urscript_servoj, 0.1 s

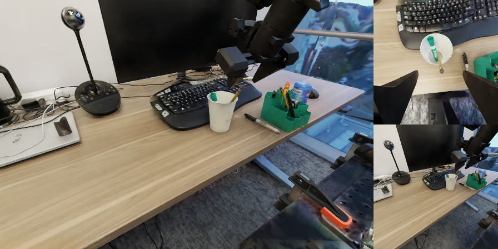R joints 15 135 130 -58 9 16, 553 117 176, 48 -4 -88, -6 -100 1, 75. Camera 244 450 329, 74 -41 -54, -49 -87 -2
servoj([0.2575, 2.3629, 2.2750, -1.0120, 0.1617, 0.2725])
rq_move(33)

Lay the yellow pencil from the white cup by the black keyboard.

servoj([0.2525, 2.3684, 2.2386, -0.9603, 0.1609, 0.2605])
rq_move(78)
